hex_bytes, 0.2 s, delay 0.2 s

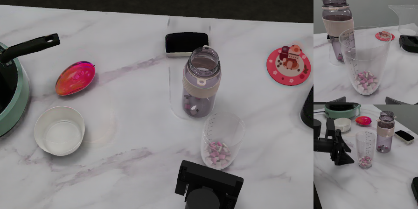R 116 1007 363, 29 32 90, 95 1 -31, 74. Camera 1066, 0 88 47, 100 0 0

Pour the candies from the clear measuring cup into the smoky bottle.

80E7FD7FE8008067F400B
